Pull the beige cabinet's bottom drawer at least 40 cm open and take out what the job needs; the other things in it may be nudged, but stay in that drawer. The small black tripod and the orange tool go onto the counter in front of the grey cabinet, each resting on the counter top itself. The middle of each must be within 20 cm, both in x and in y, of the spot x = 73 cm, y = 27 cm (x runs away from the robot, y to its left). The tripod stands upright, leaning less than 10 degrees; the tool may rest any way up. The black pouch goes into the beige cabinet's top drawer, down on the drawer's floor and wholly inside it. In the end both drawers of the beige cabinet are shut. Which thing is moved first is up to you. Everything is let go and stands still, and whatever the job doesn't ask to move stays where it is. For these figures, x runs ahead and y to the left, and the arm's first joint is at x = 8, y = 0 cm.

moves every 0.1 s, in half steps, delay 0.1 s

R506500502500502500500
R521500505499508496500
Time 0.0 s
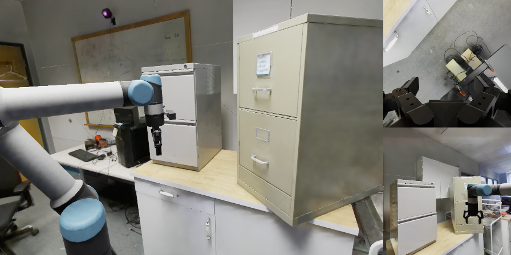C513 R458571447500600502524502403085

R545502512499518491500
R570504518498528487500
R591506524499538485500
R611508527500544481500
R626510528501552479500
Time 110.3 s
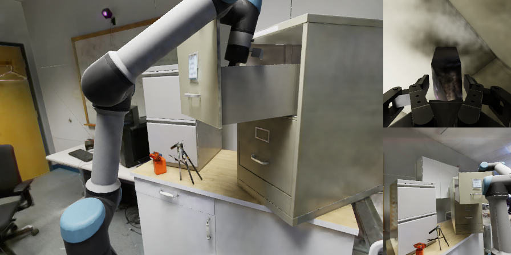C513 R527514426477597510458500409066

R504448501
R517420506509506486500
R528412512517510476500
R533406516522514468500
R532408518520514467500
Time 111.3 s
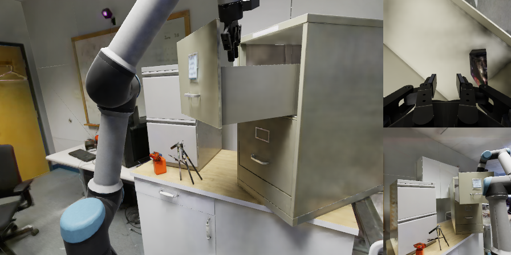C513 R534477438518592534448539424022

R479408582522524474478
R464410572520524473493
R451414559521524471500
R429418532518522468500
R416422515516518466500
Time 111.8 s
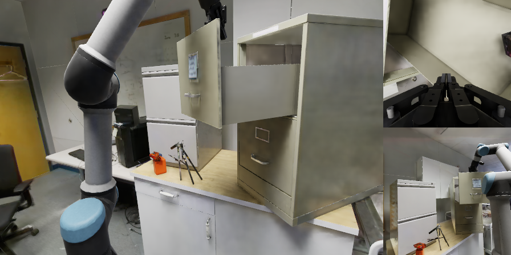C513 R526457453545579542446562442001

R403426498515516465499
R400428494515516463499
R399428492515516463499
R397428491515516463499
R397428491515516463499
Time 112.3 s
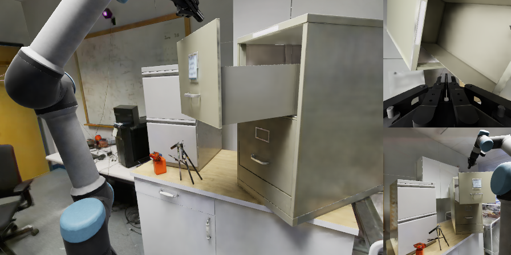C513 R504441451570557543461581457001

R399430492515516463499
R399428492515518463499
R400428490516516466499
R414440491514514471499
R431452492511510476499
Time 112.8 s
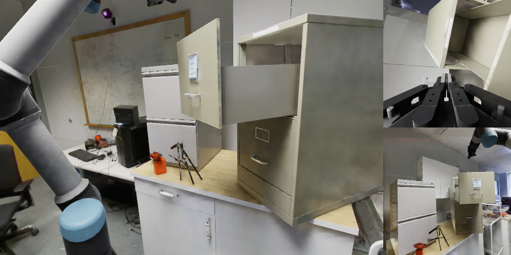C513 R481425449588529538481594471001

R461474497505506487499
R484488498502504494499
hold
hold
hold
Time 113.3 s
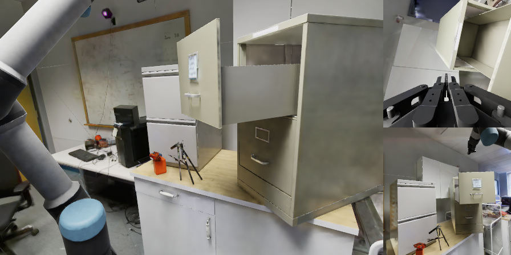C513 R476421449590523536486596474001

R506522508501500504499
R516582527502502518499
R527658550505504534499
R527720561505508546499
R517740555504510548499
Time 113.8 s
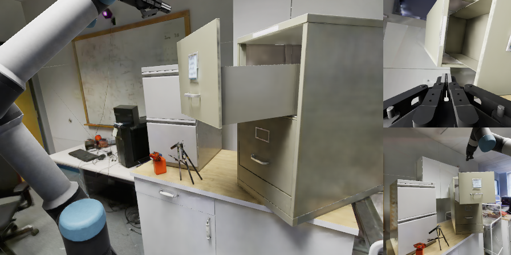C513 R480445456586538535469592477001

R505720540502512543499
R496652522501510528499
R497572509500506513499
R497518501
hold
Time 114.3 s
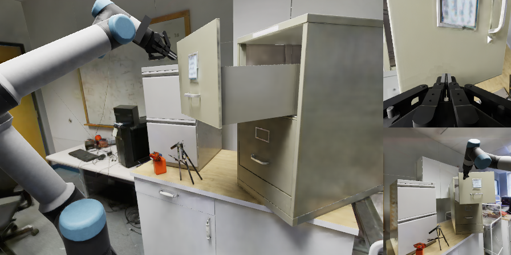C513 R481476462578554530449584480001

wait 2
R511500504
R523500508
R528500510
R524500511
R518498509
R516498508
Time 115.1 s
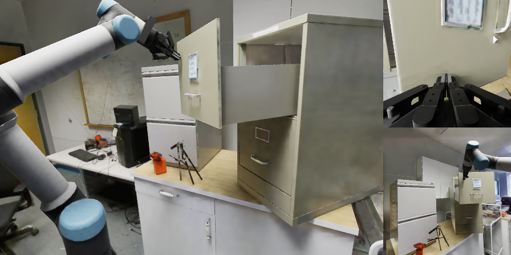C513 R485476464578554530449584480001

R517498506
R517498506
R519498507
R521498507
R526498509
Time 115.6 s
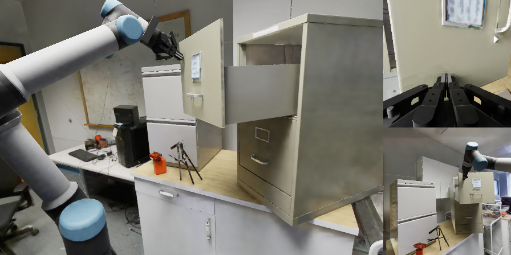C513 R488476465578555530449584480001

R530498511
R535498515
R535498515
R537498515
R536498513
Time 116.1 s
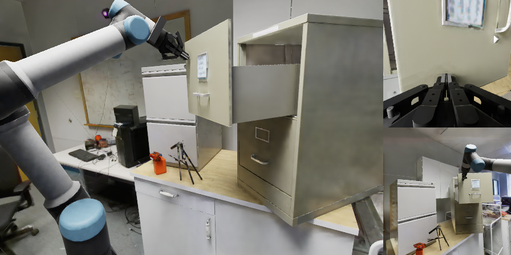C513 R494476467578555530449584480001

R536498513
R535498515
R535500515
R534498512
R532500511
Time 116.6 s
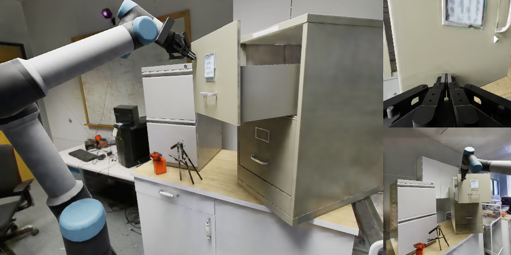C513 R501476470578554530449584480001

R534500512
R536500513
R538500513
R537500515
R537500515
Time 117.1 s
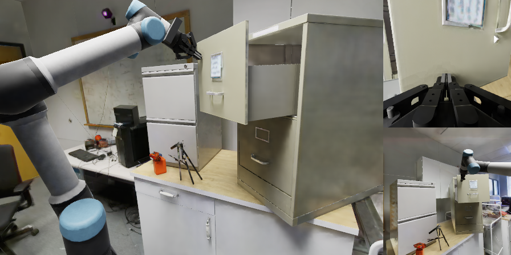C513 R507476472578554530449584480001

R538500513
R532500511
R532500511
R534500512
R538500513
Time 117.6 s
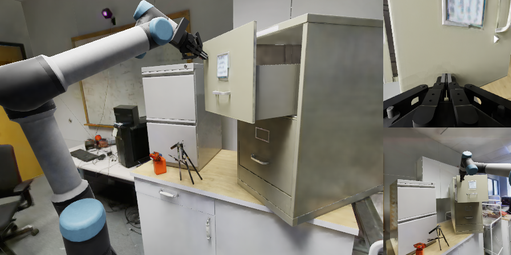C513 R514476475578554530449584480001

R538500513
R538500513
R537500515
R535500515
R532500511
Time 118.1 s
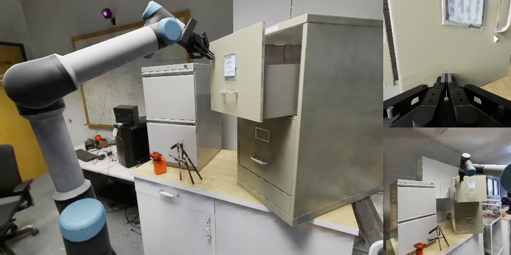C513 R521476478578554530449584480001

R532500511
R534500512
R538500513
R538500513
R538500513
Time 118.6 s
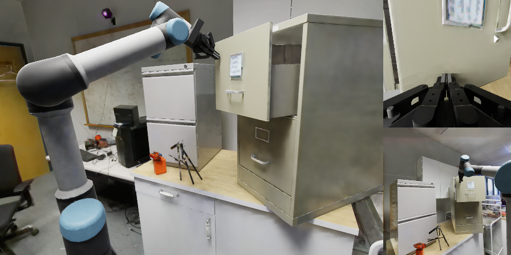C513 R528476480578555530449584480001

R536500513
R536500513
R534502512
R534500512
R534500512
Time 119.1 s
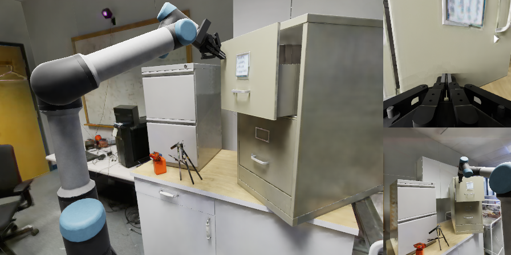C513 R534476483578554530449584480001

R535502515
R535502515
R537502515
R538502513
R536502513
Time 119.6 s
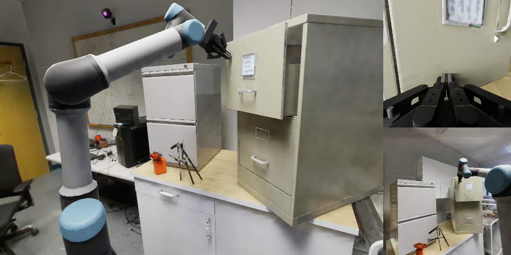C513 R541476486578554530449584480001

R532502511
R530502511
R528502510
R526502509
R525502509
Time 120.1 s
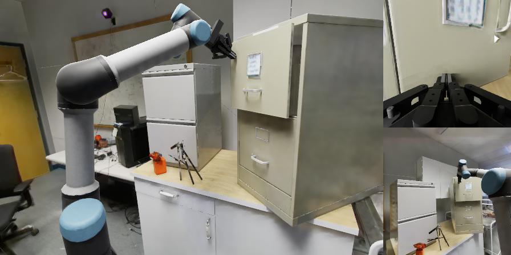C513 R547476488578554530449584480001

R523502508
R521502507
R519502507
R519502507
R517502506
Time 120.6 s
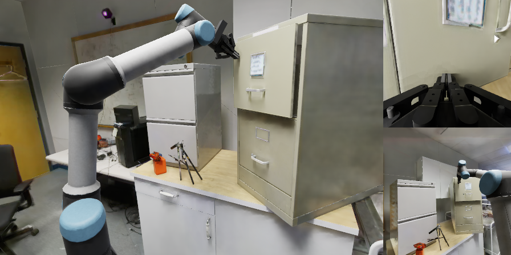C513 R550476489578554530449584480001

R515502505
R513502505
R513502505
R513502505
R513502505
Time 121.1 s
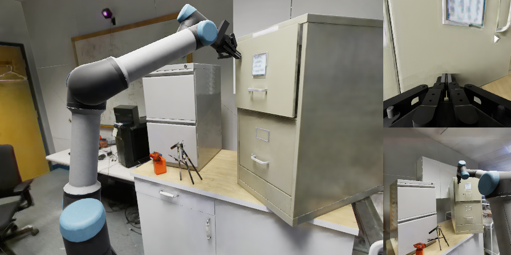C513 R553476490578554530449584480001

R511502504
R511502504
R509502503
R511502504
R509502503
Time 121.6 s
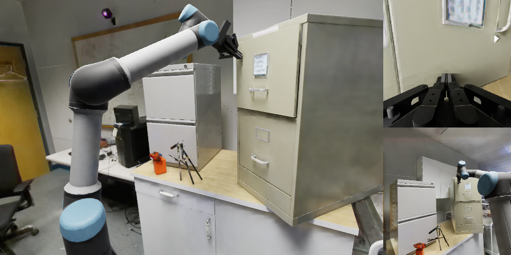C513 R554476491578554530449584480001

R511502504
R509502503
R511502504
R509502503
R511502504
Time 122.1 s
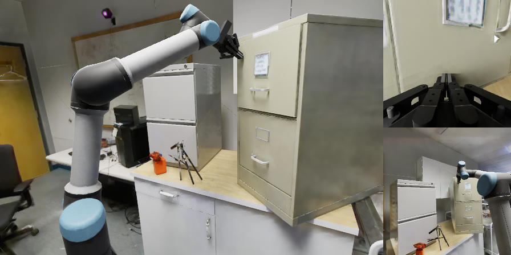C513 R555476491578554530449584480001

R509502503
R508502503
R506502502
R506502502
R506502502
R504502501
R504502501
R504502501
R504502501
R506502502
R508502503
R508502503
R509502503
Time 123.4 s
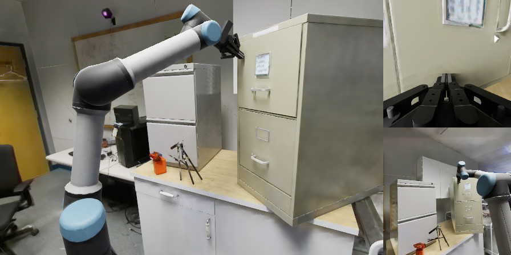C513 R556476491578554530449584480001

R509502503
R509502503
R508502503
R508502503
R508502503
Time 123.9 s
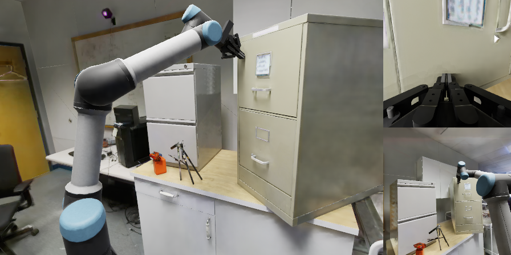C513 R557476492578554530449584480001

R508502503
R506502502
R506502502
R506502502
R506502502
R506502502
R506502502
R506502502
R506502502
R506502502
R506502502
R485488495
R467474486
R439452474502498501540
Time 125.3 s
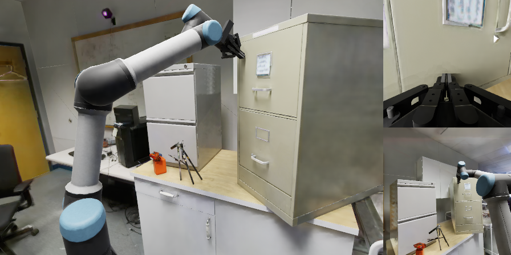C513 R555474491578554530449584480001

R426442469502500501540
R411430464500500500540
R406426465500500500540
R405420462500500500540
R405420462500500500540
